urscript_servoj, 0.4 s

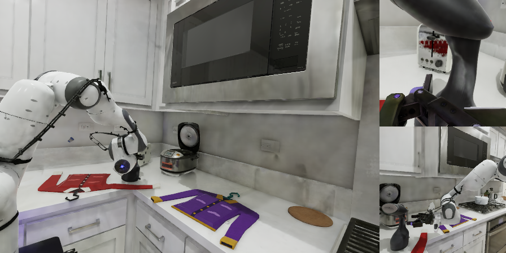R joints -7 18 33 -125 139 133 11, 608 385 179, 58 81 -5, 81 -58 9, 87. Camera 29 -705 440, 70 71 -4, 71 -70 7
servoj([-0.1280, 0.3104, 0.5734, -2.1737, 2.4312, 2.3223, 0.1904])
rq_move(1)

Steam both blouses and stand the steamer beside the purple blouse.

servoj([-0.0840, 0.4691, 0.5669, -2.0350, 2.3880, 2.3457, 0.1593])
rq_move(0)
